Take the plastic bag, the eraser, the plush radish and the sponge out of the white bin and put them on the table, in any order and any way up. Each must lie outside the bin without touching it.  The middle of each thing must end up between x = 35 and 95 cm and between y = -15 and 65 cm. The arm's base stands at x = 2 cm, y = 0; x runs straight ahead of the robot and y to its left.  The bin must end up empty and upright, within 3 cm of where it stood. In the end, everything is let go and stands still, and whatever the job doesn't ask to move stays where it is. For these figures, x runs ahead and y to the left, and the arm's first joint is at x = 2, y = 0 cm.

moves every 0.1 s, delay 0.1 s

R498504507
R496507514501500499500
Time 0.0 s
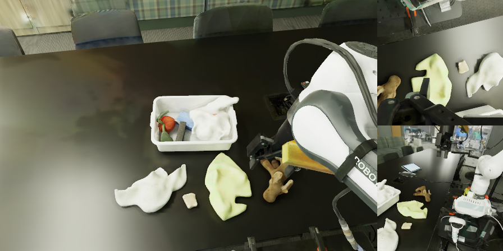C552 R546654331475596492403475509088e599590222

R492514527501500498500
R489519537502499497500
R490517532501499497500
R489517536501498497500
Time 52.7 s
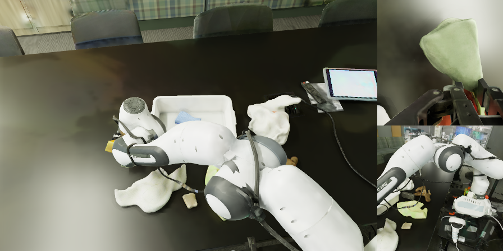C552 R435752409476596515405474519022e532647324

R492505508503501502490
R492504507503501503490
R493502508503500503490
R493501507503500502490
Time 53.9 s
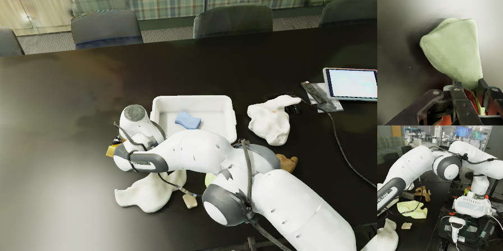C552 R434759410475595516406472519022e531655324

R499502502501500501528
R499502502501500501528
R498500502502500501520
R497495504502500502511
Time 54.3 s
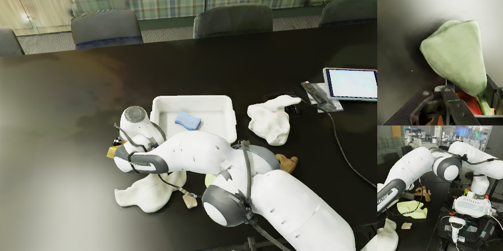C552 R434761410475596516406472519047e531656324

R497492504
R498493502
R499495501
R501496500
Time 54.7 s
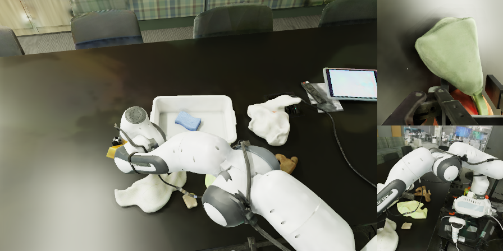C552 R433760411474595518406471518050e531656324

R501497499
R501498499
R502499499
R502499498
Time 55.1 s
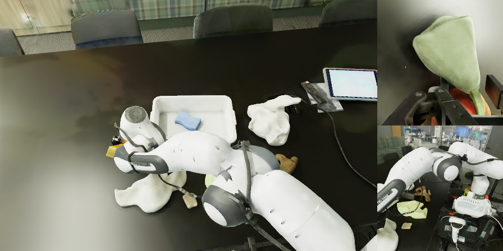C552 R433759411474595518406470518050e531656324

R502500498
R502500498
R502501498
R502501498
R502501498
R502500498
hold
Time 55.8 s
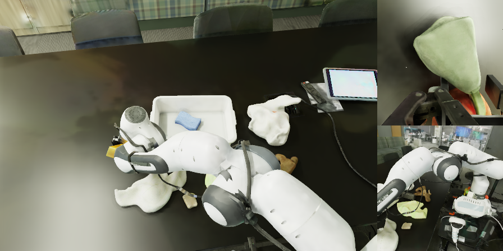C552 R433760411474595518406471518050e531656324

hold
hold
hold
hold
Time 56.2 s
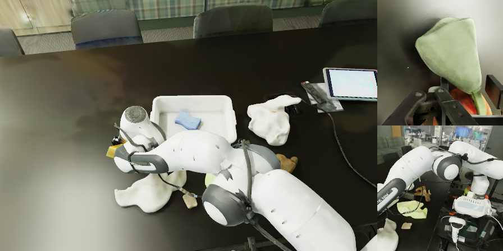C552 R434759411474595518406471518050e531655324

hold
R502493499
R504486498
R508471494
R512459491
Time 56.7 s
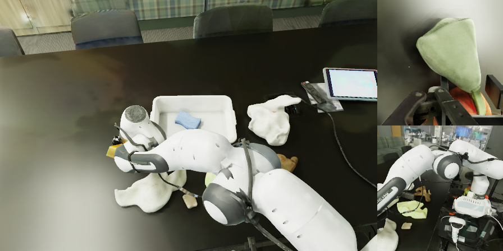C552 R434758410474595518406471518050e531652324

R519446488
R525436485500499499500
R539439492501493498500
R551445499503487496500
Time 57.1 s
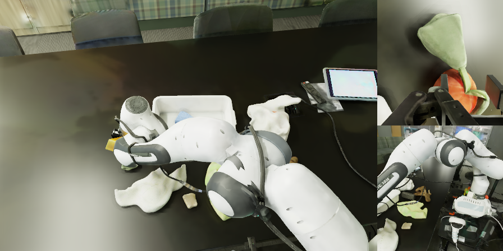C552 R438740409474595519406471517050e535635323

R556466509504483496500
R554483515504481496500
R544496516504481497500
R538502518505481497538
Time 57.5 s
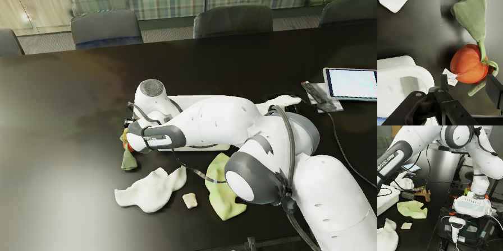C552 R455731414476595518403476502050e543621324

R533503521506480498538
R528502521506481498535
R529500523506481498526
R531499526506481498517
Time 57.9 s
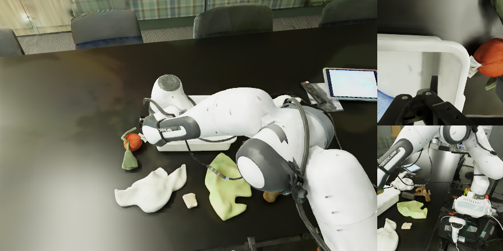C552 R465733420477596518403479486075e548619327

R529498525505482499508
R530498527505481498500
R531499528506481498500
R528499526506482498500
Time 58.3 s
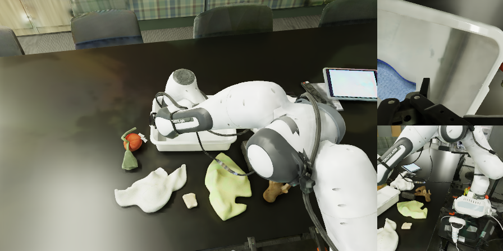C552 R478733428477595519407484466088e555619331

R529500527506482498500
R530501528506481498500
R528501528505482498500
R530502530505481498500
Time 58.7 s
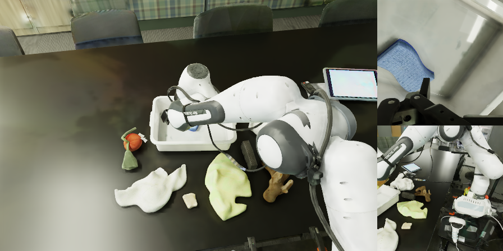C552 R489733435477595520414490450088e561619334

R529504530505481498500
R526505529505482499500
R517505524503487499500
R512504523503489500500
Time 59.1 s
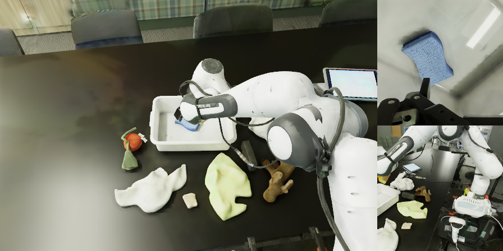C552 R499733441477595520423495437088e567619337

R508504522503490500500
R507503522503490500500
R507503522502491500500
R506503522502493500500
